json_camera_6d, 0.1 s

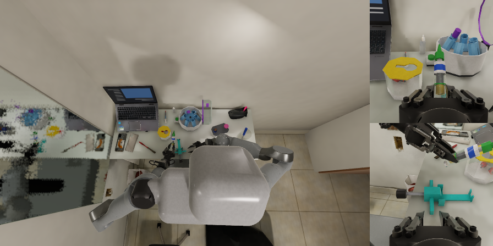R 33 217 1260, -74 32 59, -12 -93 36, 32. L -94 161 1222, 23 -64 73, 97 15 -17, 24. Camera 1296, -2 -36 -93
{"right": {"position": [0.033, 0.217, 1.260], "rotation": [-0.660, -0.194, -0.726, -0.121, -0.926, 0.357], "gripper": 0.032}, "left": {"position": [-0.094, 0.161, 1.222], "rotation": [-0.003, -0.753, -0.658, 0.974, 0.146, -0.172], "gripper": 0.024}}

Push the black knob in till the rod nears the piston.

{"right": {"position": [0.033, 0.217, 1.260], "rotation": [-0.659, -0.195, -0.726, -0.120, -0.926, 0.357], "gripper": 0.031}, "left": {"position": [-0.085, 0.158, 1.225], "rotation": [-0.058, -0.835, -0.547, 0.980, 0.057, -0.192], "gripper": 0.000}}
